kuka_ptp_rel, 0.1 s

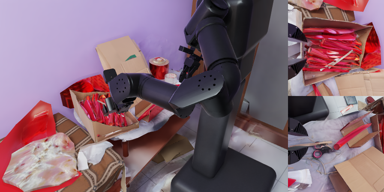R joints -53 -70 95 -128 -57 35 2, 258 -132 109, 11 53 -84, 89 -42 -14, 22. L joints 56 44 40 -131 35 41 -26, 299 409 181, 58 -27 -77, -42 -91 0, 37. Camera -333 953 799, 53 -65 -55, -77 -63 0

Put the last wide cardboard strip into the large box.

R: PTP_REL {A1 0.14, A2 -0.44, A3 1.64, A4 0.50, A5 5.68, A6 -1.26, A7 1.36}
R: GRIP(22.6)
L: GRIP(37.4)
